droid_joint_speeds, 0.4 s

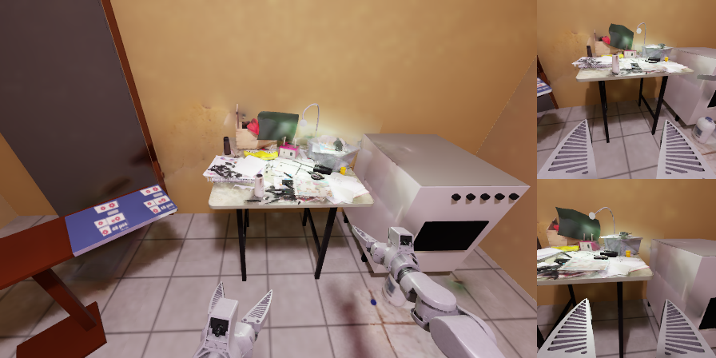R joints -69 -27 -1 -105 29 -12 -10, 620 -343 60, 95 -4 -31, -4 -100 0, 119. L joints 111 16 23 -145 4 18 20, 350 89 100, 90 -12 -42, -13 -99 0, 119. Base. Camera 49 31 648, 83 1 -55, 3 -100 2

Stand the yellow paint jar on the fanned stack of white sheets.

[0.00, 0.00, 0.00, 0.00, 0.00, 0.00, 0.00, 0.01, 0.00, 0.00, 0.00, 0.00, 0.00, 0.00, 0.00, 0.01, 0.050, 0.008, -0.012]
